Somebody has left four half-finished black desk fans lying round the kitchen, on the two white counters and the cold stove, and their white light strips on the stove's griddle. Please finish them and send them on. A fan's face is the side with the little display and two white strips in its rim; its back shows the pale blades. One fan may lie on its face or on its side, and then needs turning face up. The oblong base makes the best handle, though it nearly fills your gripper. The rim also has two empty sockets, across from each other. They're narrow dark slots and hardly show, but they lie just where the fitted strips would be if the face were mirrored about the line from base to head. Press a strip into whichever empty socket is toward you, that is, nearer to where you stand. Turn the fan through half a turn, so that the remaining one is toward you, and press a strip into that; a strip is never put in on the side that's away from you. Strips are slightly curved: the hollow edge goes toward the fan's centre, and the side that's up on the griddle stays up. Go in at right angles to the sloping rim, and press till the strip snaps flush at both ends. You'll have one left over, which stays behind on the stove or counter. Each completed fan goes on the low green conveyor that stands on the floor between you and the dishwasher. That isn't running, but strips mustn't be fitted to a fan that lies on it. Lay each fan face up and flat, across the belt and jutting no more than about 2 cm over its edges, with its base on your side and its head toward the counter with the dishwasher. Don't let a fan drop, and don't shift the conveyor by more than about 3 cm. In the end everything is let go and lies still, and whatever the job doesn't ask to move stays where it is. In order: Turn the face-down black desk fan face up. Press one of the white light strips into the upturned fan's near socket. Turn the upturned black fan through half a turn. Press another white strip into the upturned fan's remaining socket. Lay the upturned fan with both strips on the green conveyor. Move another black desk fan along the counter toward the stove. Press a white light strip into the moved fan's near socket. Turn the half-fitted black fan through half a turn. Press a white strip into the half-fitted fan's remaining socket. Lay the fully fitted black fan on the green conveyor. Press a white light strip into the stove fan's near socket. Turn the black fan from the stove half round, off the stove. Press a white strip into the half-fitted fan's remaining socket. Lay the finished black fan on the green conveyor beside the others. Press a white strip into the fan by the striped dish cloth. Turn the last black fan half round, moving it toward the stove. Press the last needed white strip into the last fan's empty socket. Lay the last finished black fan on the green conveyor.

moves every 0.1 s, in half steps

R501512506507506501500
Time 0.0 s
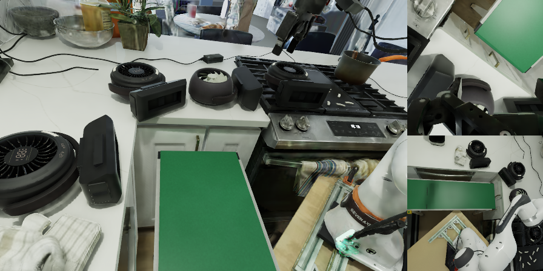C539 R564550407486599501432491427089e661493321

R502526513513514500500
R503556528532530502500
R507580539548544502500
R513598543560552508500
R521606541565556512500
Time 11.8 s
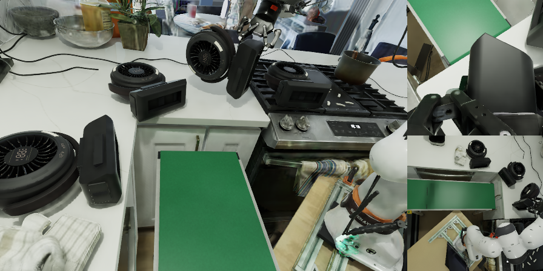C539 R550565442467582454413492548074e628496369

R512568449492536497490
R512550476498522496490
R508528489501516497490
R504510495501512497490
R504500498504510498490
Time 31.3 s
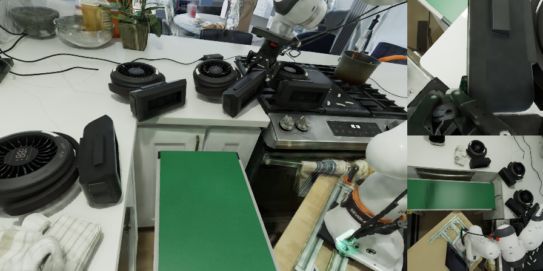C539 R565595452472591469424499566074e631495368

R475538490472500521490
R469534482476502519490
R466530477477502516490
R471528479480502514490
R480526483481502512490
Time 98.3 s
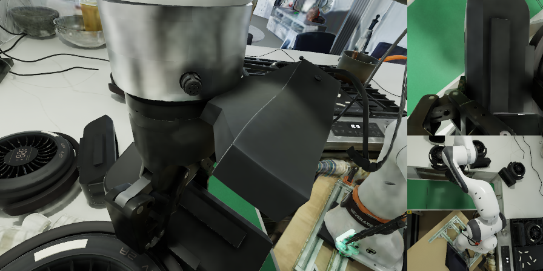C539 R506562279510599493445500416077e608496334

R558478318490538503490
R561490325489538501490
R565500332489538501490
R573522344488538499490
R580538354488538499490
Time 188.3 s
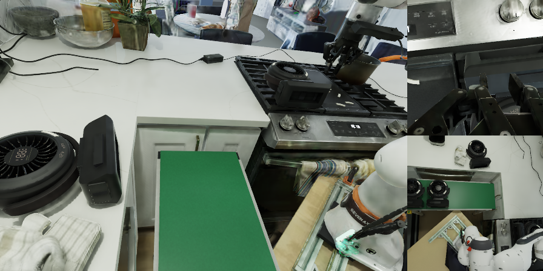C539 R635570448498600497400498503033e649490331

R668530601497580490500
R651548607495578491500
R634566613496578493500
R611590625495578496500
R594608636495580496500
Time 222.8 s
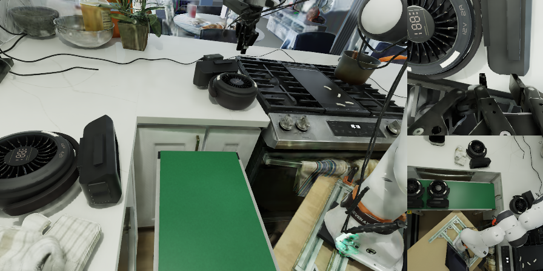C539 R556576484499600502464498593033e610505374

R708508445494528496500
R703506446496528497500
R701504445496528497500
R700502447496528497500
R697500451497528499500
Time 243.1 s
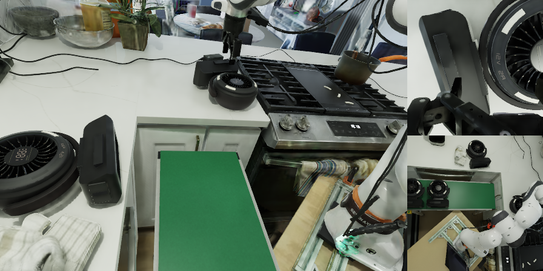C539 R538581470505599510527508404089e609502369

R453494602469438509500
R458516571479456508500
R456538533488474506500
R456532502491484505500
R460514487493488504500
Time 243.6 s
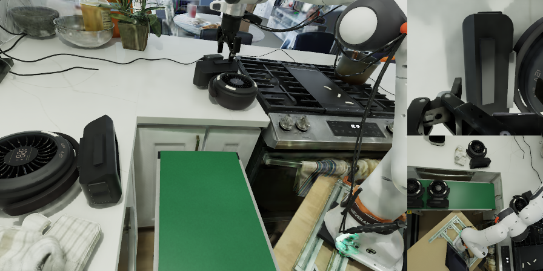C539 R536587483503600502545500410089e602514382

R466496486494490505500
R473486487495492507500
R478486487494492505500
R478490484494492505500
R482492487496494505500
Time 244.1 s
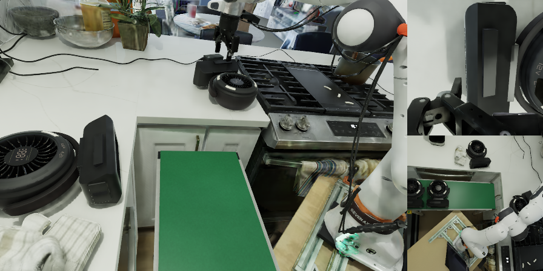C539 R534586482501600501547500412089e601515383

R487498491497496504500
R494502496
hold
hold
hold
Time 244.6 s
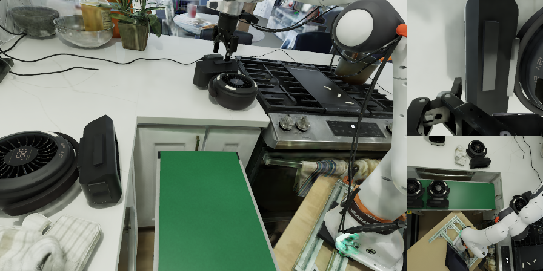C539 R532586481500600500548500412089e601515383

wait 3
R499504503
R498510505
R497516508
R496520509
R496530509
R493538508
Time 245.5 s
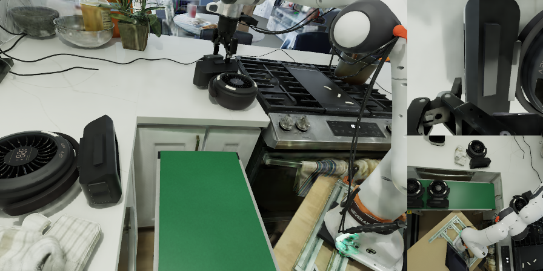C539 R533588482501600499548498412089e600516384

R495544507
R494544505
R496538502
R497532499
R497528499
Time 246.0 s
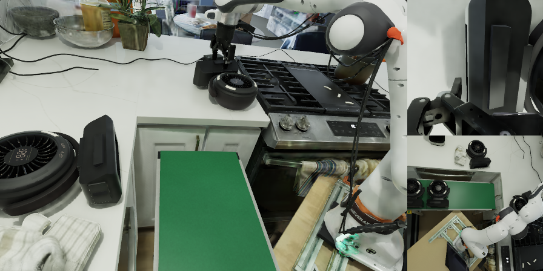C539 R532595483501600499548498412089e599518385

R499524498
R499522498
R499522498
R496524497
R496520497
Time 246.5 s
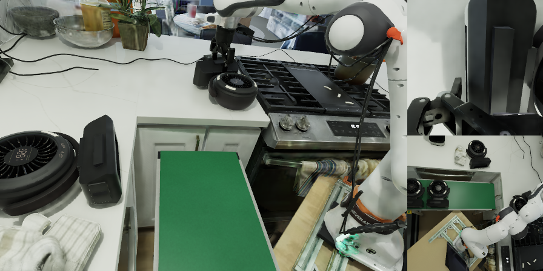C539 R532598483501600499548498412089e599518385

R496516497
R497510499
R497506499
R498504496
R500502496
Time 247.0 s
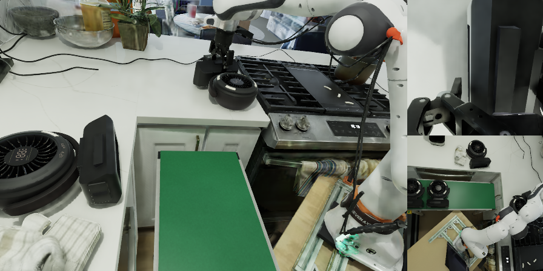C539 R532600483500600500548500412089e599518385

R501498493
R503494492
R504492494
R502492495
R501496497
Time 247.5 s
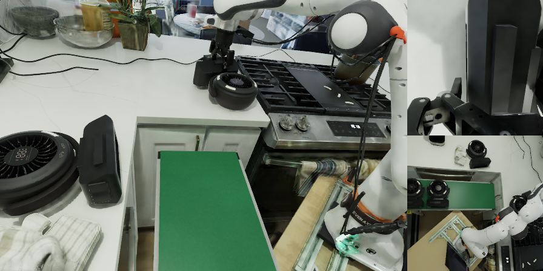C539 R532599482500600500548500412089e600517384

hold
hold
R501504502
R502502504
R500502504
R500500504
R500500504
R500500504
R500500504
R500500504
R500500504
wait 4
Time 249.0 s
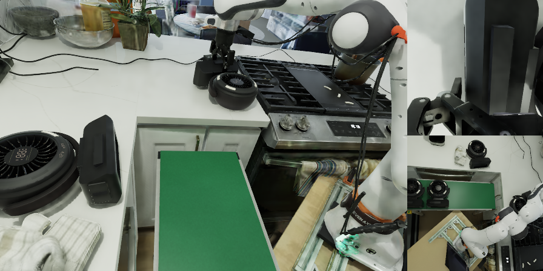C539 R532599482500600500548500412089e600517384

R499502503499500498460
R499502503499500498460
R499502503499500498460
R499504503500500500460
R499504503500500500460
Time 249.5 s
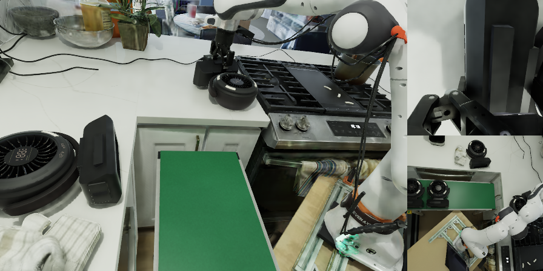C539 R532599482500600500548500412077e600517384

R499504503500500500460
R499480503
R498456501
R492440457500514500490
R487426408499528498490
R482422354499542498490
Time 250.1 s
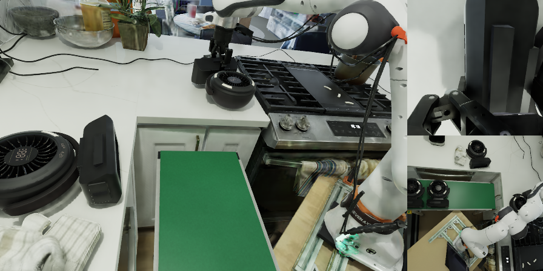C539 R529596479500600501543501409077e600515381

R484422311497552499490
R492426286497556499490
R503432281498560501490
R499446287501560502490
R494458294501560502490
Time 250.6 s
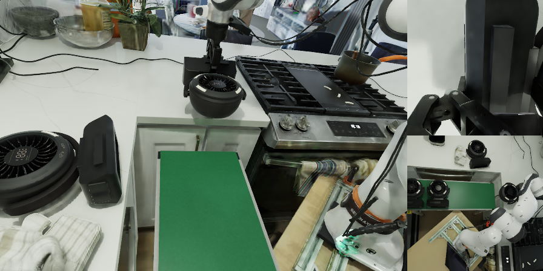C539 R520587446502600499510499401077e605502365

R491470298502560504490
R490478301502560504490
R503482299504560503490
R516482299504560503490
R531480298505560504490
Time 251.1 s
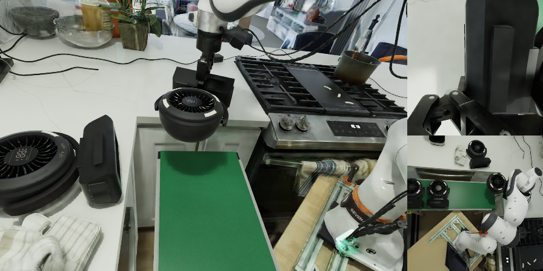C539 R514586412503600498474499403077e614495353

R541478299505560504490
R558486306505560504490
R569496314505560504490
R586518326507558505490
R601536336507558505490
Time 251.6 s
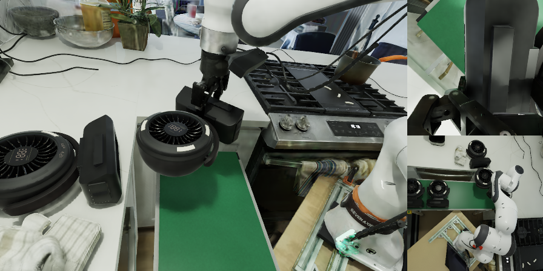C539 R519589377503600497442499419077e627490344

R611550344507560505490
R616558349507560505490
R617560351506560508490
R614560350506560508490
R612558351505560509490
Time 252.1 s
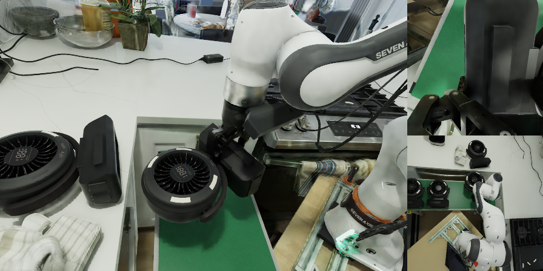C539 R535603349505600498417503444077e641489336

R611558353505562509490
R609558357505562511490
R607560362507562510490
R596562384507556510490
R582564406507548510490
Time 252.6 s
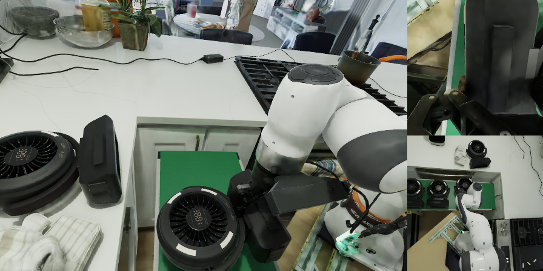C539 R551617320504600498403504474077e650490331

R555556449505534511490
R532548484505522509490
R514528506504514507490
R504512512504510507490
R501502511503508505490e519504484
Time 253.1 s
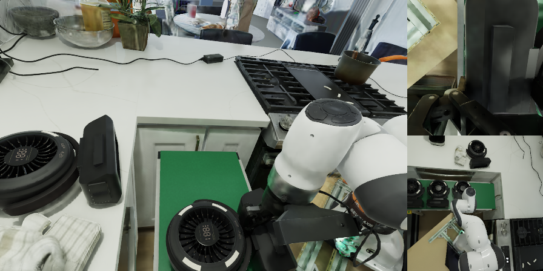C539 R557625314503600499401503484077e650490329

R501496511504506507490
R502494513504506507490
R502492513504504507490
R503492514504504507490
R505492513503504505490
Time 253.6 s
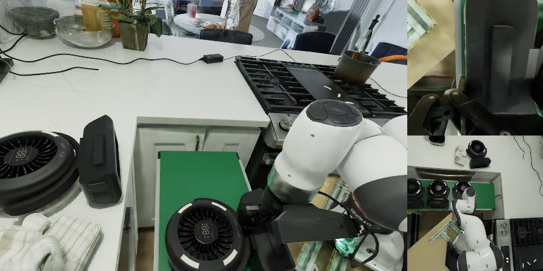C539 R556625315501600499401501486077e651490328

R505494509
R505496504
hold
hold
hold
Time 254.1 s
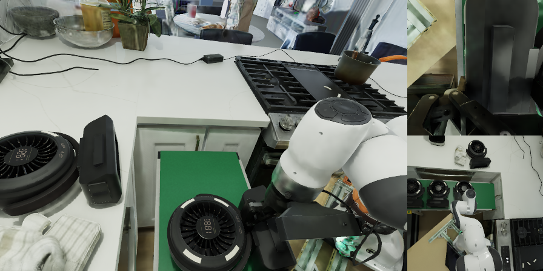C539 R557624316500600500401500487077e654491327

hold
R498502496
R496512497
R496520497
R496520497
R498524496
R498526496
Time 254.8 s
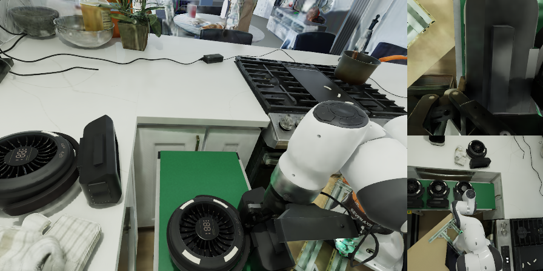C539 R557626316499600500401499487077e652490327

R497526499
R497526499
R498524501
R498524501
R498518501
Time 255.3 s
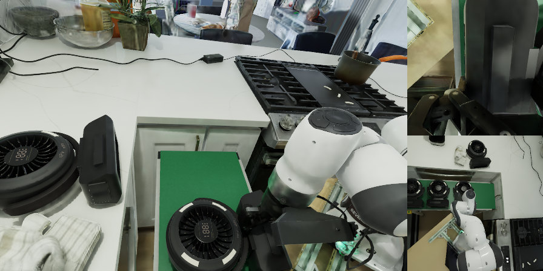C539 R557629316499600499401499487077e649490327

R500514500
R500510500
R498508501
R498506501
R498506501
R498506501
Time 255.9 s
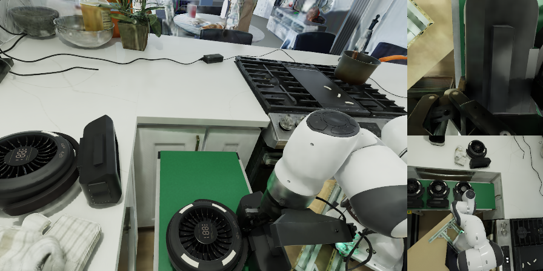C539 R557630316500600499401499487077e647490328

R498506501
hold
hold
R497498499
R497498499
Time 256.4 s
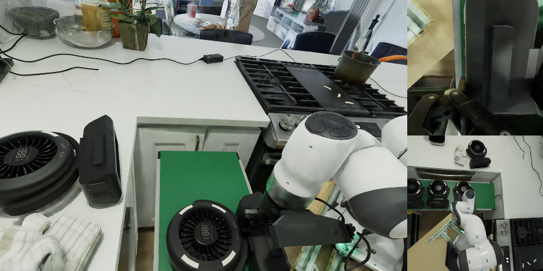C539 R557631316500600500401500487077e646490328

R497498499
hold
hold
hold
hold
hold
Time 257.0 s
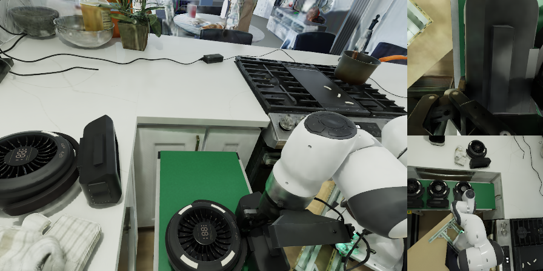C539 R556631316500600500401500487077e646490328

R502498499499498498514
R504498498499498498512
R504498498499498498512
R509500500501498497506
R515490503
